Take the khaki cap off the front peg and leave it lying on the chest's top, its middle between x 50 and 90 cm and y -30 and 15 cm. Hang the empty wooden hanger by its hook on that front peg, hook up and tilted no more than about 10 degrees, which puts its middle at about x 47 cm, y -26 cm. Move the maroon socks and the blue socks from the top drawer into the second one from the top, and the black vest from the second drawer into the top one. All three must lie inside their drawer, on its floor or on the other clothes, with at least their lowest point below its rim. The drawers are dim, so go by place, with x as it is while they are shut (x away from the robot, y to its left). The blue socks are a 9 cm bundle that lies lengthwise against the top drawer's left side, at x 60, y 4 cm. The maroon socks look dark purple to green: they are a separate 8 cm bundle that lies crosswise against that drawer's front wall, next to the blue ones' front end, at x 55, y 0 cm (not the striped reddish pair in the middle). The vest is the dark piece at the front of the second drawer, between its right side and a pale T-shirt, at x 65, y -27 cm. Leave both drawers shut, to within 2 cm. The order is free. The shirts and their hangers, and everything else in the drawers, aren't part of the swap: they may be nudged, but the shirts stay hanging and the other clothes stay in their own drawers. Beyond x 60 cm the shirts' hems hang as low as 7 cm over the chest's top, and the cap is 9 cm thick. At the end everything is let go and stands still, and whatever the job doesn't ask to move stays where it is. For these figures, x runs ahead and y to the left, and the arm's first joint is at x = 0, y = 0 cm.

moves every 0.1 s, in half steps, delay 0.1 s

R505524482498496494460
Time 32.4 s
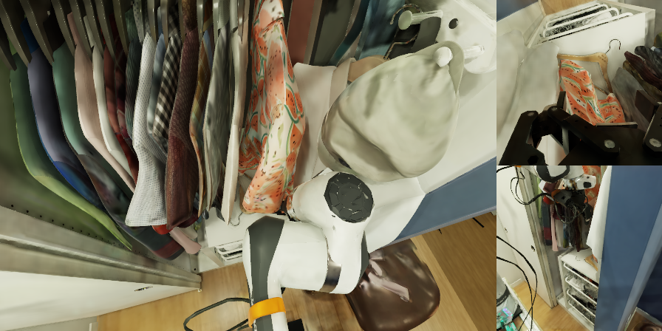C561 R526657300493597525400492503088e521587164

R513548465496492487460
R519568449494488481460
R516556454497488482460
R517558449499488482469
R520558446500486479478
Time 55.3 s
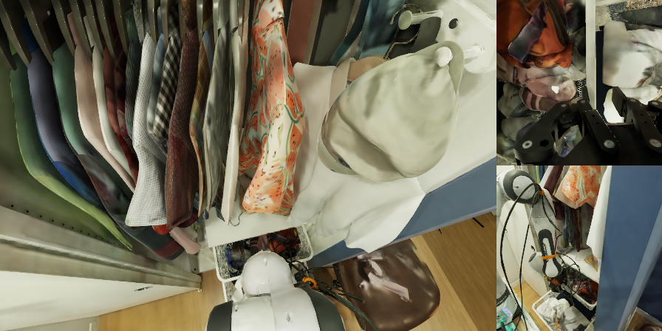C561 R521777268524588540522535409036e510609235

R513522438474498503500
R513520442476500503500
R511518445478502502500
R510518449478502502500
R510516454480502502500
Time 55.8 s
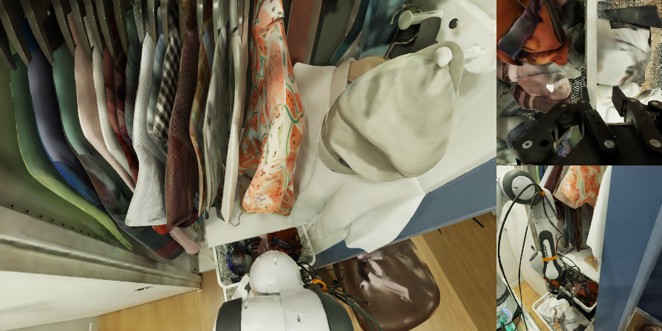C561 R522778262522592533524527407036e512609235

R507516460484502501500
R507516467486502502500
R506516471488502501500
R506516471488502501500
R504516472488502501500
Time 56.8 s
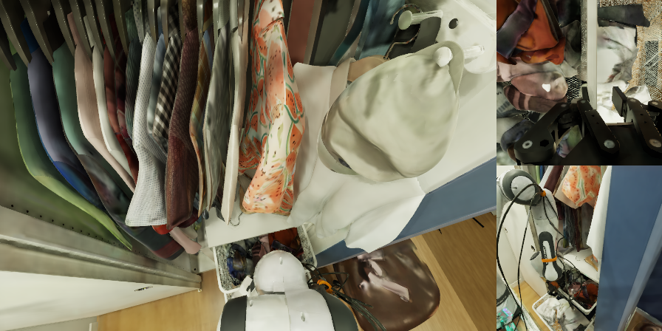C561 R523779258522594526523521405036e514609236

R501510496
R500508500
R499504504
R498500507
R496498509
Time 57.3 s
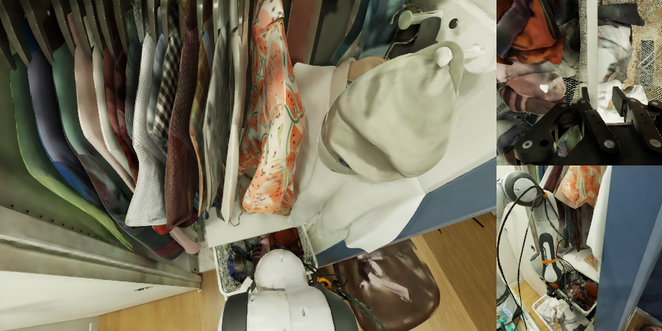C561 R523780256522594525522520405036e514610236

R496498509
R496496509
R496496509
R496496509
R496496509
R477454513505502496500
R457412518507504494500
R435398529506504498540
R419392536507502504540
R413400539507502509540
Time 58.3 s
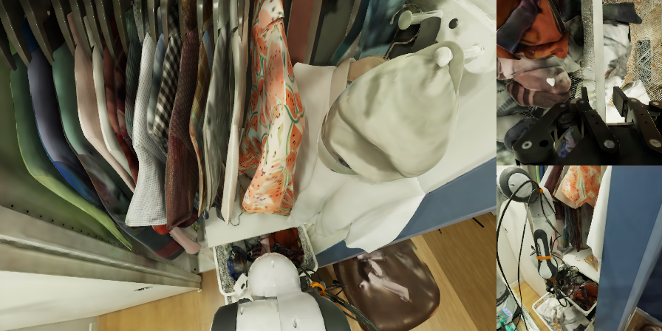C561 R516773259524594523519519404047e510606232

R439424528506502507540
R441446527501504512533
R435462529499506517524
R423470537496508522515
R436476537497504518507
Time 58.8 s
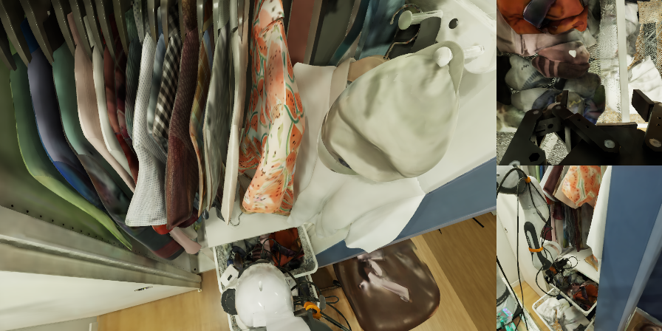C561 R503766264518596521514518403088e506601225

R431484543496504522500
R427492542492506529500
R430498539492506529500
R435508535487506529500
R444514529487506527500
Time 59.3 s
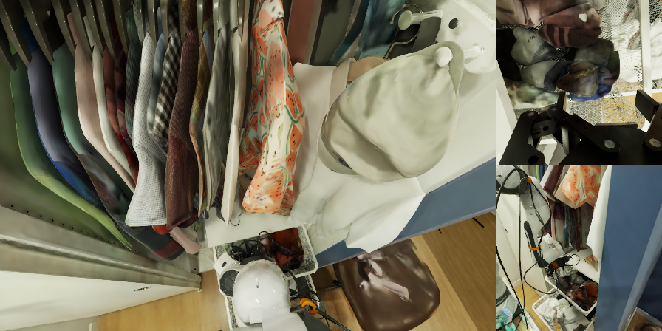C561 R490765270503599515506515401088e508603227

R448514521485506527500
R465508510488504524500
R480508504487502518500
R485508498487502514500
R480508497489502512500
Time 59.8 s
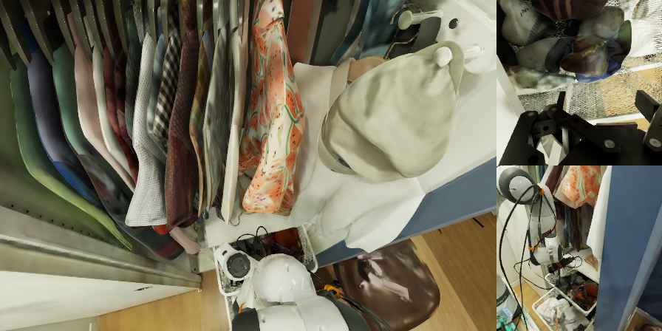C561 R483768274488599507500507400088e520607233

R481508499490502509500
R482510501490500509500
R483512505490500507500
R483512507490500507500
R490510507493500504500
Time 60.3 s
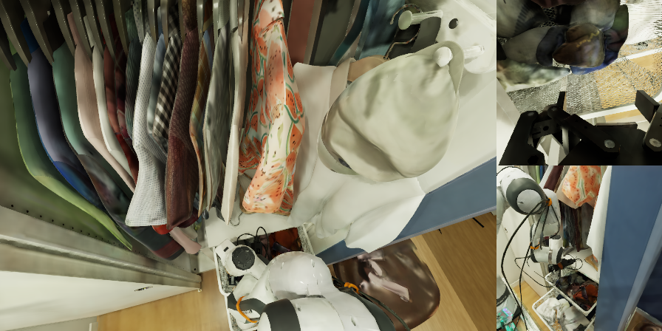C561 R479769273481598501498500400088e530610235

R493506506
R497504503
hold
hold
R503500503
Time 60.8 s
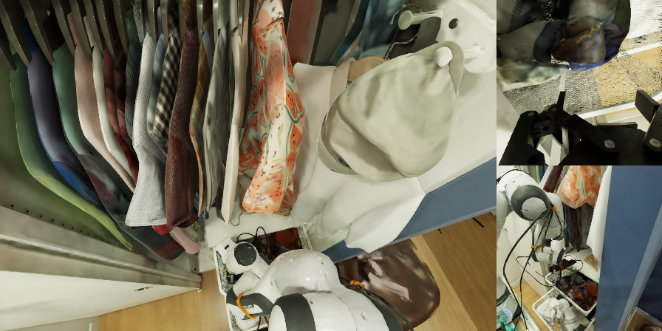C561 R478770274479598499497498400088e534613236

R503500503
R502500501
R502498501
hold
hold
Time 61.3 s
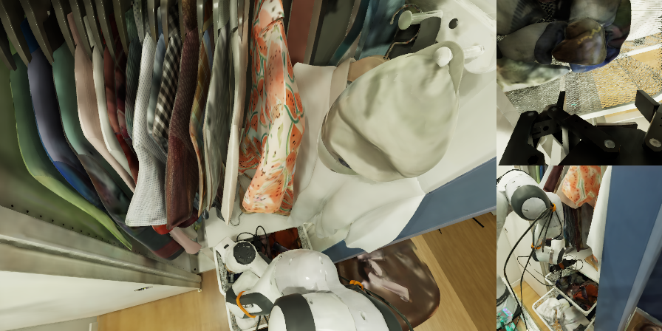C561 R479770274480598498498498400088e533613237

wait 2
R502528499
R504558499
R502562499
R494580500
R490592501
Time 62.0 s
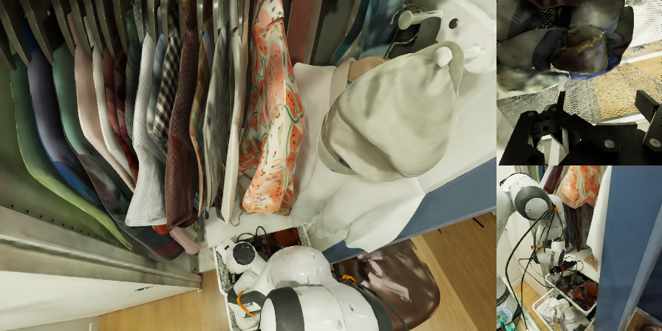C561 R480776273483598498500498400088e530616240

R492578502501504504500
R492578500501504504500
R490576503501504504500
R492574502501504504500
R492576502501504504500
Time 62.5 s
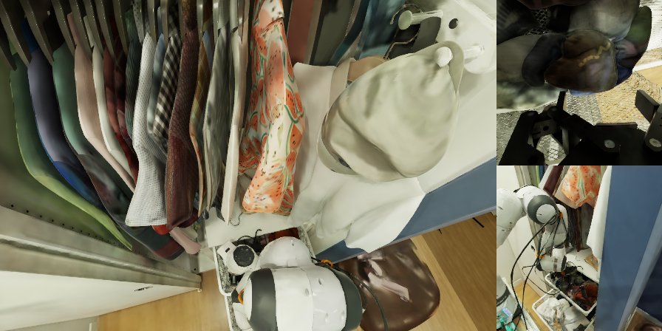C561 R480789274483598498500498400088e523626248

R494568500501504504500
R499562496
R497544497
R498528499501504504500
R500516500501504504460
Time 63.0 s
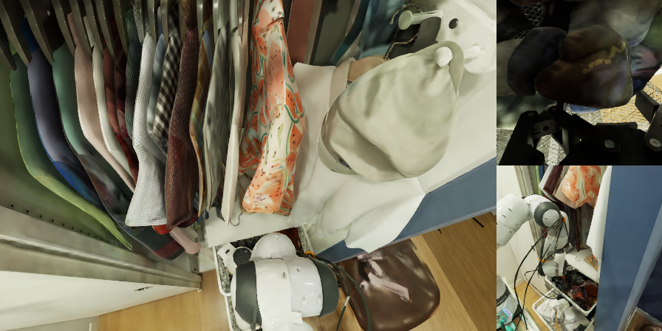C561 R479797274482598498500498400088e517633252

R500510500501504504460
R499506498501504504460
R501508496499504504460
R502508493499504502460
R502510493498504501460e497508503
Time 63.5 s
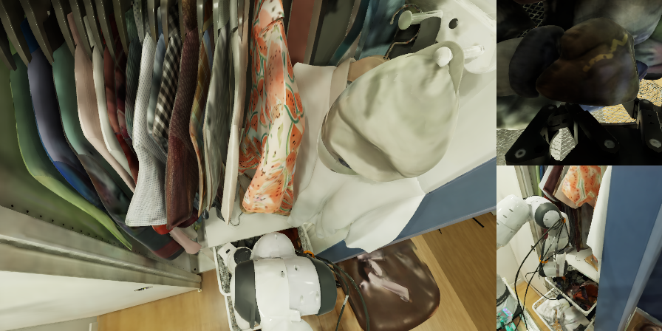C561 R479797274481598499499499400049e517634253

R503508495498502501460
R503506495500500500460
R503504495500500500461
R501504496500500500461
R501502496499500498461
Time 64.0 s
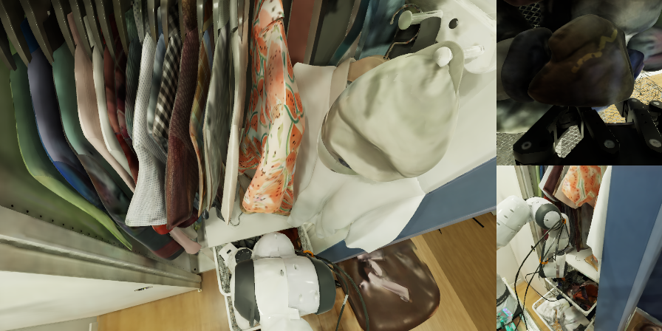C561 R479798274480598499497499400038e517635253

R503502495
R503500495
R503500495
R503500495
R503476495
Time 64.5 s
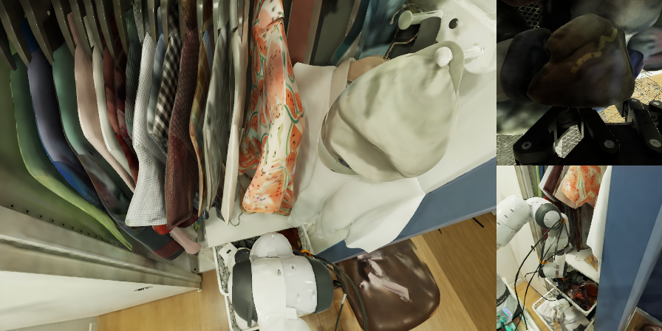C561 R479798274481598500497499400038e517634253

R503452495
R505422495
R506394492
R512360492
R521336488
R528322482
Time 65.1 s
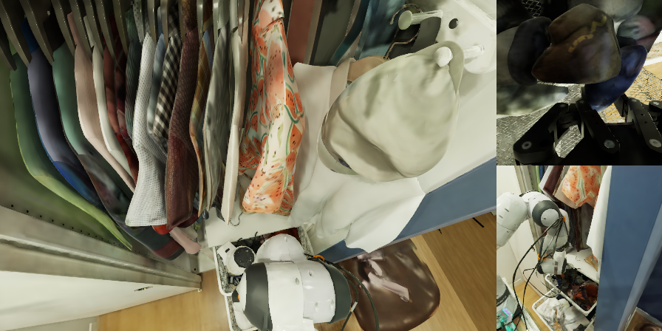C561 R477787274479598498496498400038e525626247

R530360481503496495490
R534364474502496493490
R530406475502496491490
R525434478500494494490
R525460485502494491490
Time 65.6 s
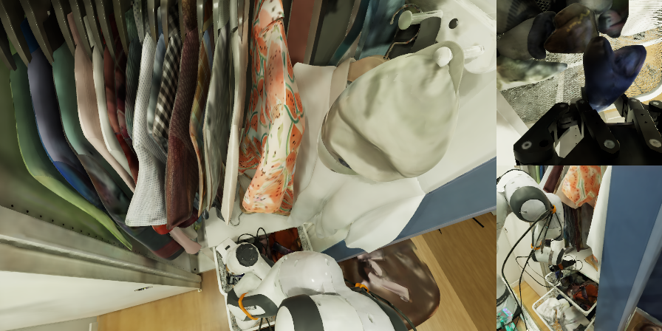C561 R479767272478597499496498400038e537612235

R520474490502496493490e493468469
R517478495502496493490
R516478498502496493490
R515478500503498495490
R515484500
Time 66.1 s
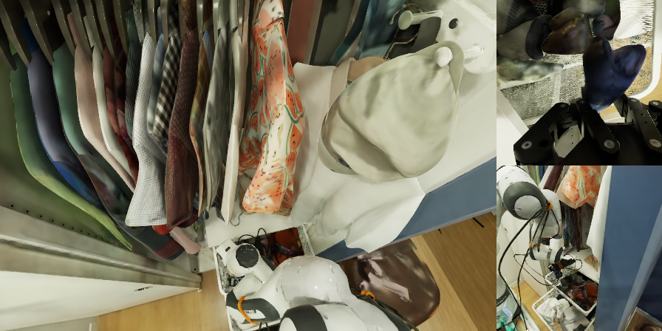C561 R480765271479598498498498400038e537609231

R510490499
R504498499
hold
R496504501
R494504502
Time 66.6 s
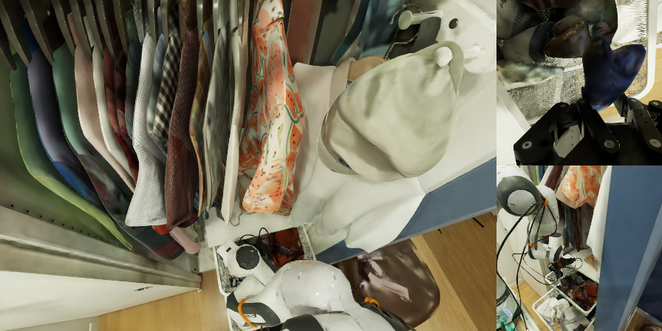C561 R482764270481598499498498400037e536607229

R495504504
R495504504
R494504502
R494504502
R494504502
R495504504
R495502504
R497502505
R521494488503498489490
R548486470505496480490
R572478452506494469490
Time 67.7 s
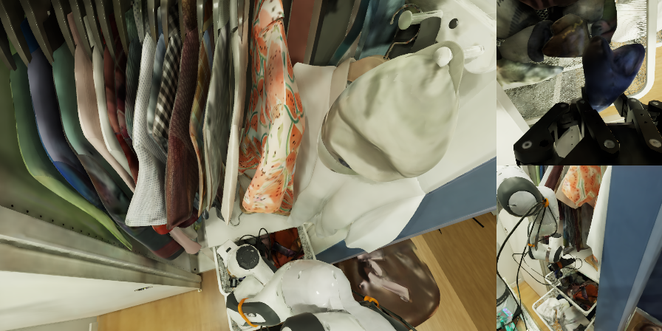C561 R482765270482598498499498400037e535606228

R570474455508496469490
R579468448508500464490
R586468446507502460490
R595468439507502459490
R577470451507502467490
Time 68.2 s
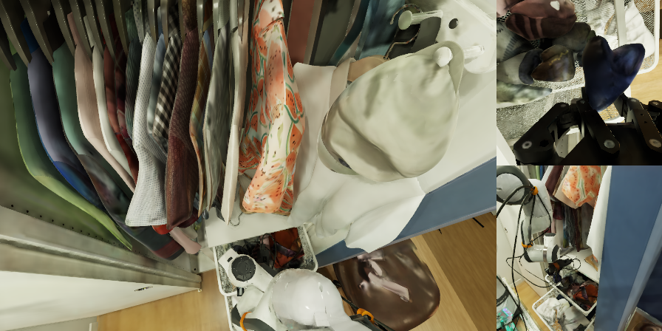C561 R494763261499600499502499400037e528600223

R579476450507504467490
R583486447505506465490
R591494441504506462490
R574494452504506470490
R570506455505506474490
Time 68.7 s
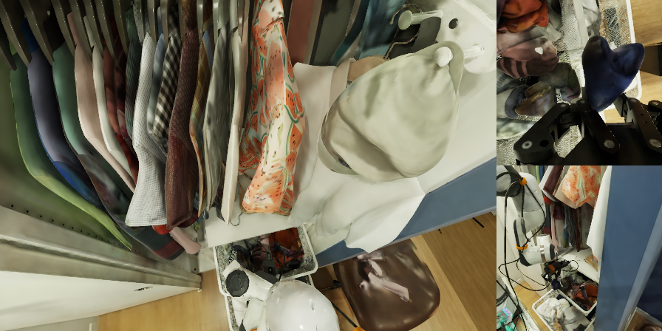C561 R507763252518598498502498400036e523597219

R570518455505504474464
R577532451505504474464
R559532458502504479464
R551548460502504485490
R546560466502504487490
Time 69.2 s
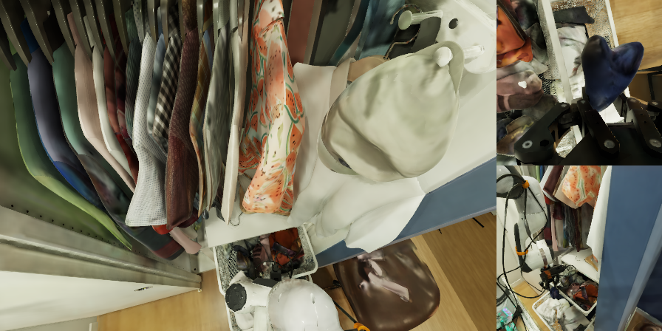C561 R519768244532595499501498400036e524599223

R549574469502502487490
R539568476503502489490
R534578482504502493490
R534584486505500496490
R535594486507500496490
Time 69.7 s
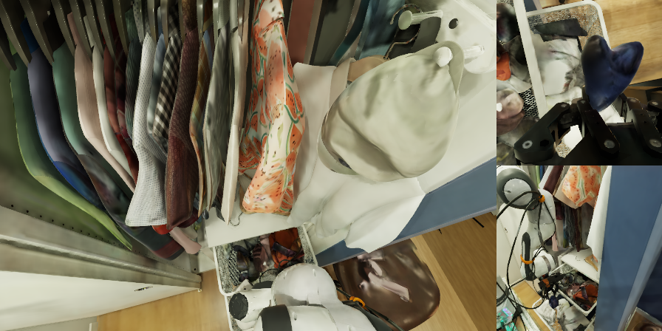C561 R526779239538593500503499400036e528609233

R530582487506502498490
R526588490508500500490
R524592495511500503490e524594562
R526600497514498504490e531602558
R524584495512500505490
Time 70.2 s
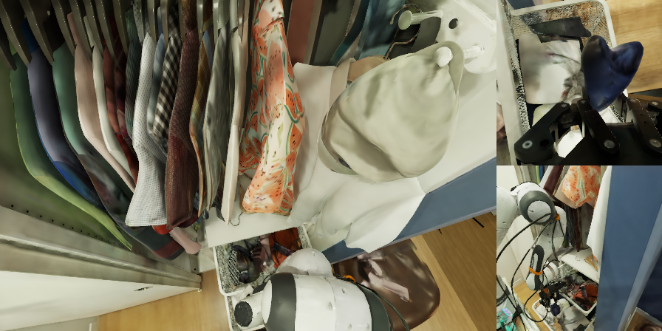C561 R531793238539592505506503400036e533623244

R518590497512500505490
R513594501514500506490
R512602505517498510490
R509586502513500509490
R504590501509500510490
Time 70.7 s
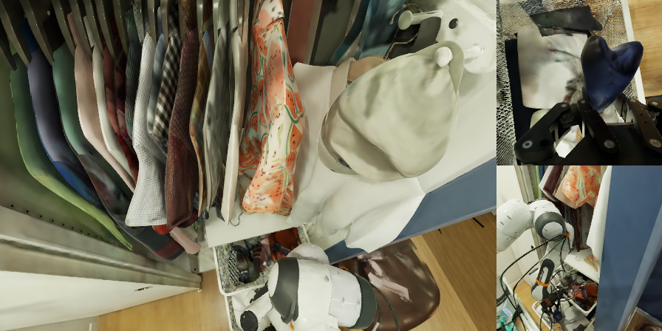C561 R533809239536592514510511401036e537639251

R499594502509500510490
R497592505509500510490
R494588502507500510490
R496580499503502510490
R498560499502502508490
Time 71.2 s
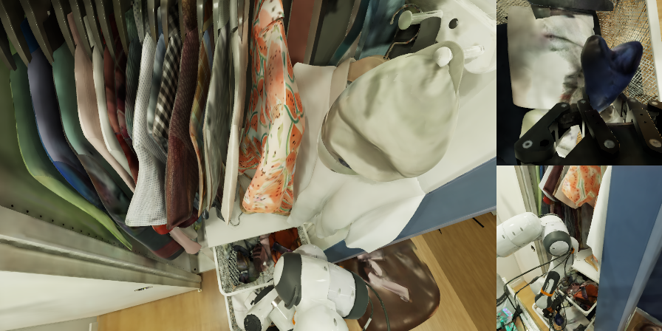C561 R532823240533593519512515402036e541652254

R495558495498502509490
R494566493496502509490
R493574491496502509490
R494574485495502510490
R500500500500500500490
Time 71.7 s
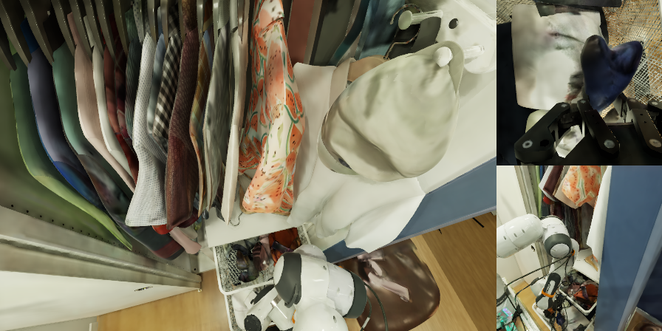C561 R532823242532592520512517402036e541654254

hold
R502490499
R502490499
R503490489503510503490
R505490480508520506490
R502502479509520508490
R500514479507518509490
R496526485505512509490
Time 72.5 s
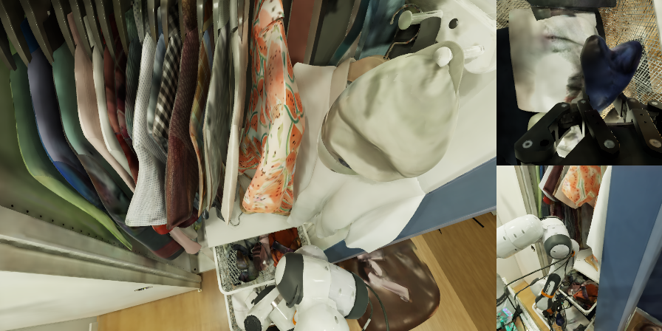C561 R532824240532593520506519402035e543655254

R491536492505508509490
R489540499505504509490
R490540503505504509490
R491536505505504509490
R495530512505504509490
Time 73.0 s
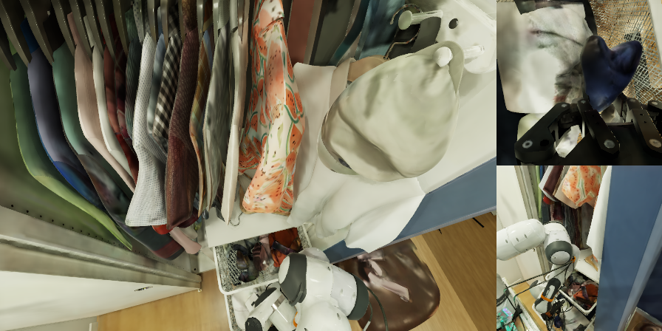C561 R531828238530594519504518402035e545660254

R499528517506504507490
R499530519506504507490
R497532520506504507490
R497534520505504509490
R498536521507502509490
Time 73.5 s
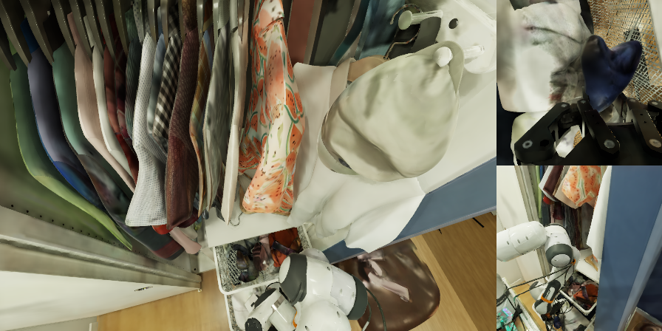C561 R530830237529594518504518402036e545662254

R500534521507504509490
R500530521506504507490
R502528520506504507514
R499522517504502507514
R497514511504502507514
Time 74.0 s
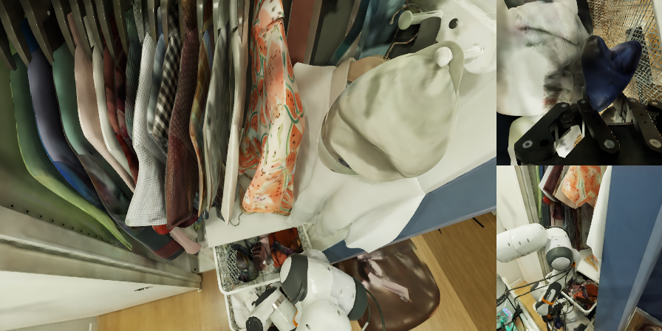C561 R530834239529594520503520402040e546665254

R495506505502502506509
R495502495
R497498488
R497496488
R497496488
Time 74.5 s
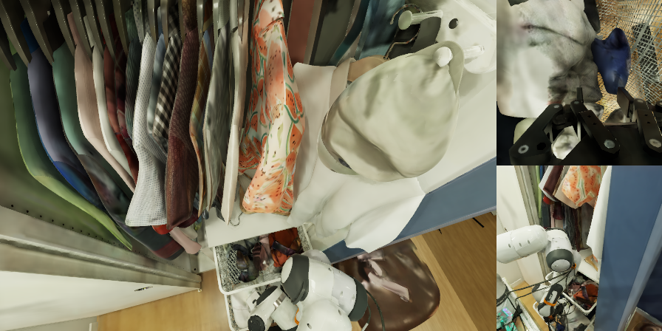C561 R530835241527594521502521402049e547666253

R497496488
R497496488
R497496488
R497496490
R496496493
R496496493
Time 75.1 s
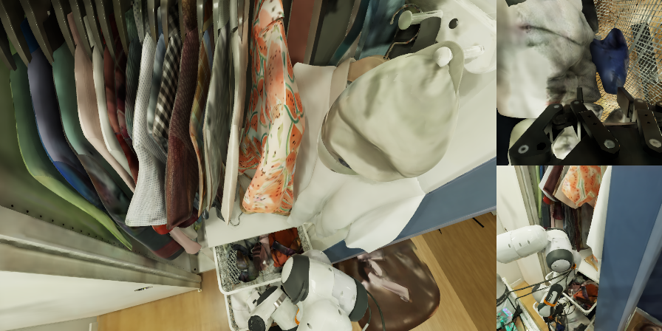C561 R530835241526594521502521402048e547665253

R496496493
R496496493
R496496493
R496496493
R496496493
R496496493
R496496493
R496496493
R496496493
R496496493
R496496493
R502474491500502500500
R507450490
R511422487501506502500
R516400491502506501500
R523368500504510499500
R531342514506514498500
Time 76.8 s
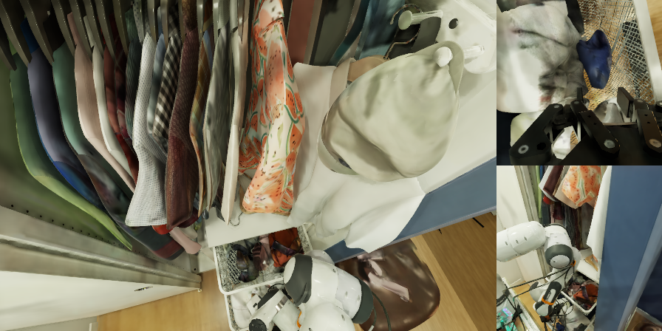C561 R530826234524596516498518402048e548656251

R528322519503520497513
R527358523505516495513
R524352524504518491511
R510350522502524491500
R498336521498530492500
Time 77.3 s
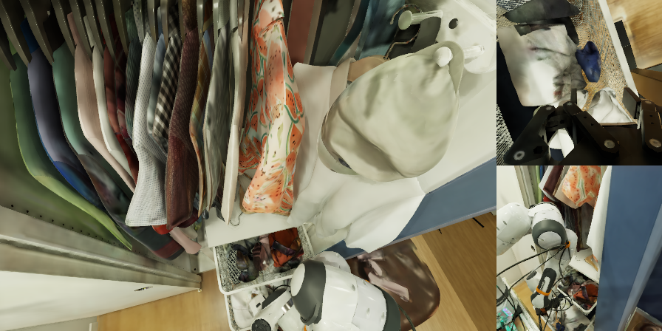C561 R529803233523597510484514402062e546632244

R485326534500534492500
R496364537504522491500
R491362540507524488500
R474368547509530489500
R456364558512538492500
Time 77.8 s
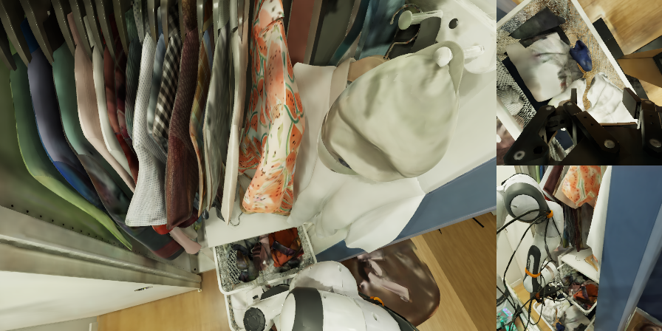C561 R522780234523597501461510408062e536610232

R450378573517536493500
R454396578519532493500
R459416574517528493500
R459440576515526496500
R457460581512526497500
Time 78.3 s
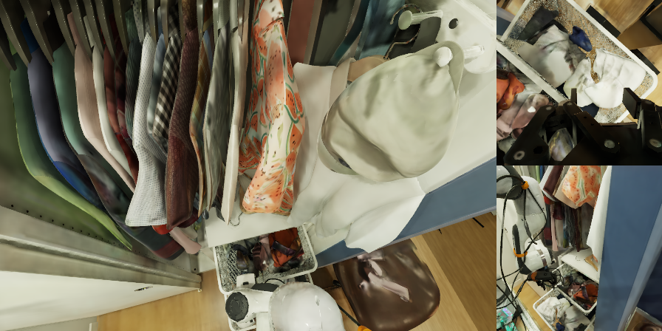C561 R509765244522598502439515422062e524597219

R451474585510528499500
R465484574508518498500
R469504573506516498500
R471522567504516499500
R471534565501516498500
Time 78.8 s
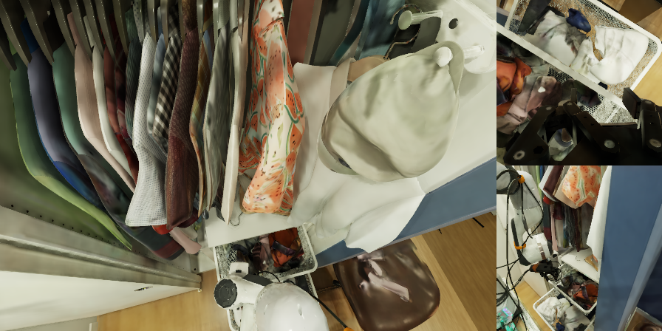C561 R500762253519598503428516432062e521596219

R471540560501516498500
R483534549499512496500
R491534542500508494500
R498532538500506494500
R502530537500506492500
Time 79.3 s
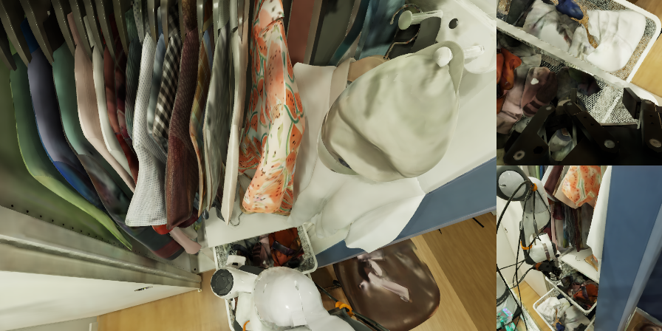C561 R494767257516599501423513438062e522601226

R507528538502504491500
R509526537502502491500
R510526537502502491500
R510524537502502491500
R510522537504502491500
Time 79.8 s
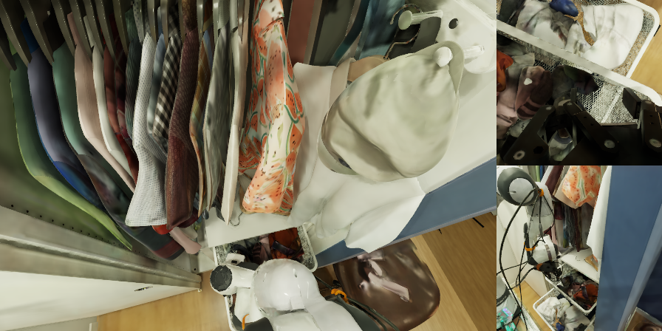C561 R492771259515599500421512440062e522605231

R512518536504500491500
R516512533504500491500
R517508530504498491500
R519506530504498491500
R519504530504498491500
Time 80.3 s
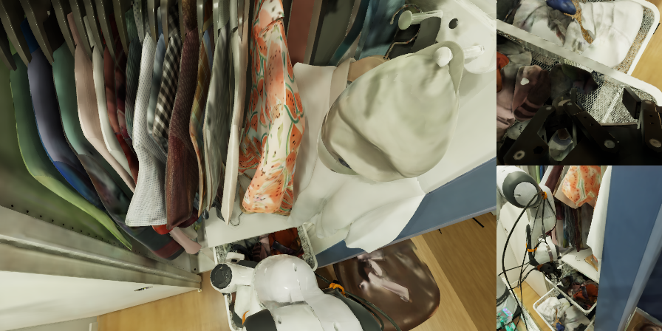C561 R492773259515599499420511441062e523607233

R517504530504498491500
R513504525504498491500
R507504517502498493500
R504504507
hold
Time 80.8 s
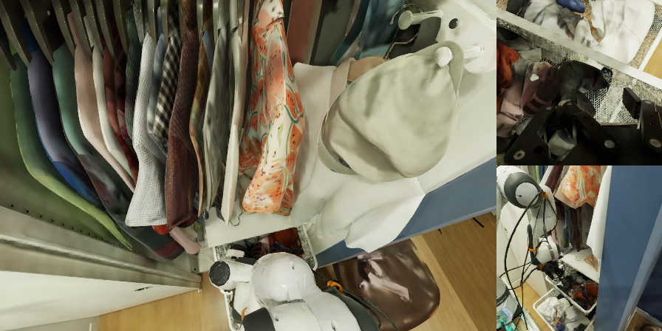C561 R494773263519598501421516440062e522607233

hold
hold
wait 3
R499528502
R497558505
R496566507
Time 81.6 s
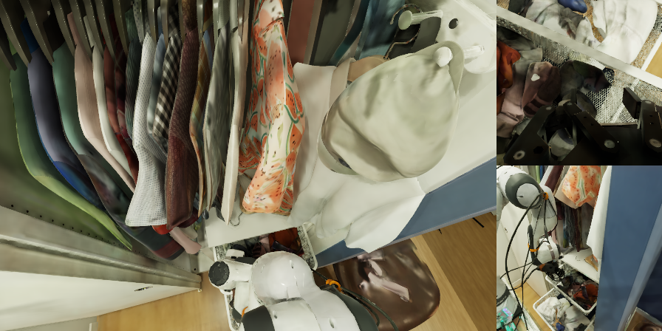C561 R495775263520598502422517440062e522610236

R491582507
R490588507
R491588507
R491588507
R491576507
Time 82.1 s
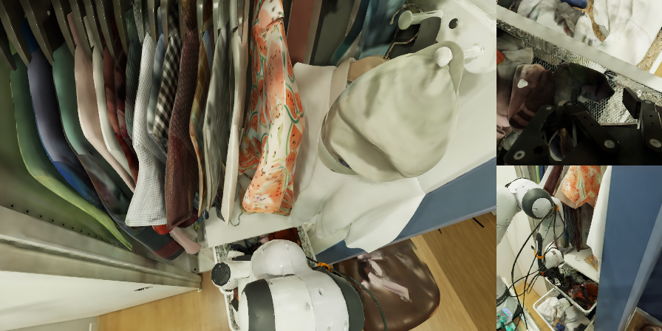C561 R494789264520598502421517440062e522620244

R491562507
R491540507
R494524502
R496512499498500501460
R496506499498500501460
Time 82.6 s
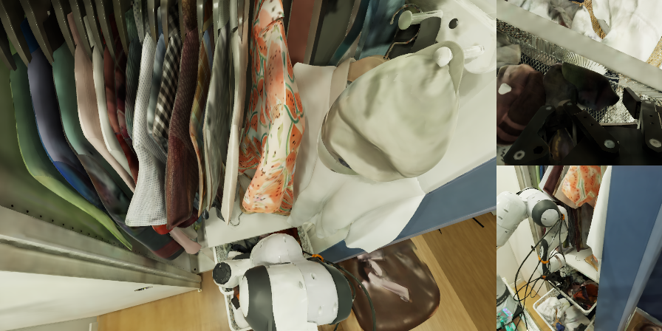C561 R494796265519598501421516441060e522628249

R496504499498500501460
R495504497499500502460
R494506493499500502460
R493508491499500502461e490506503
R494508493499500502462
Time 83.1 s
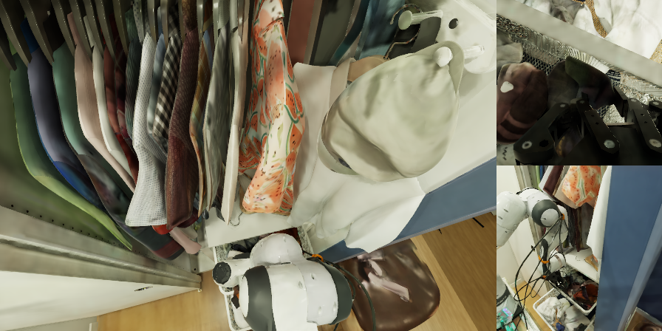C561 R494795265520598502421517441038e522628249

R496506493499500502462
R494506493497500503462
R496506493
R496506493
R496506493
R494506493
R496480493
R496454493
R498420492
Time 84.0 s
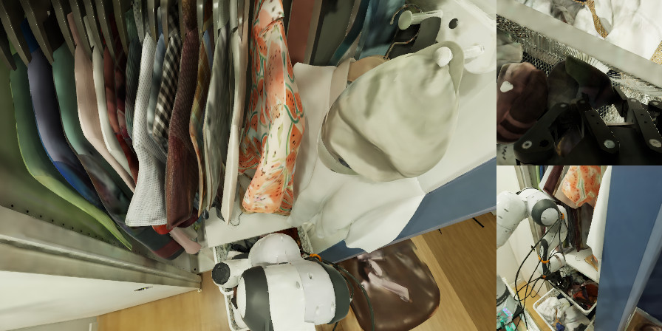C561 R494795265520598502421517441037e521625248

R502390491
R509354489
R517330487
R520360484
R529354479
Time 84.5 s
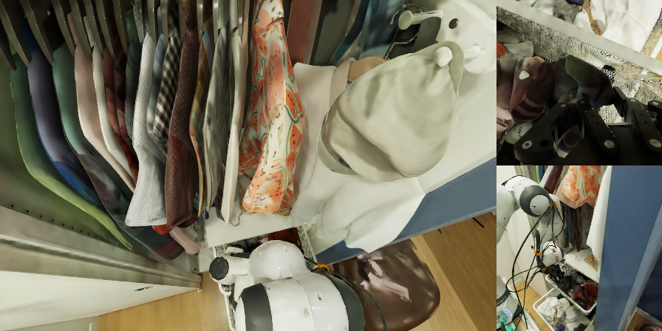C561 R493778267519598501420515442036e521613238

R532352472
R526382474
R527416478
R525450478
R519474478
